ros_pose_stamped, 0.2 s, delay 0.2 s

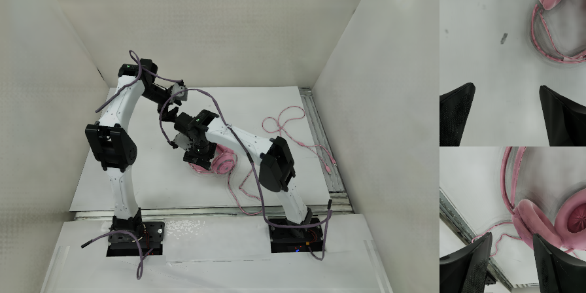R 240 30 127, 1 12 -99, 96 -27 -2, 50. L 434 152 204, 6 -68 -73, -99 5 -13, 79. Camera -121 -4 857, 51 -2 -86, -2 -100 0
right_pose: {position: {x: 0.2398, y: 0.0296, z: 0.1270}, orientation: {x: -0.797, y: -0.601, z: -0.043, w: 0.044}}
right_gripper: {position: 0.0498}
left_pose: {position: {x: 0.4341, y: 0.1524, z: 0.2037}, orientation: {x: 0.622, y: -0.690, z: 0.295, w: 0.222}}
left_gripper: {position: 0.0790}

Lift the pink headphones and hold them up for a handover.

right_pose: {position: {x: 0.2376, y: 0.0414, z: 0.0932}, orientation: {x: -0.799, y: -0.598, z: -0.051, w: 0.045}}
right_gripper: {position: 0.0497}
left_pose: {position: {x: 0.4341, y: 0.1525, z: 0.2065}, orientation: {x: 0.621, y: -0.691, z: 0.300, w: 0.216}}
left_gripper: {position: 0.0780}
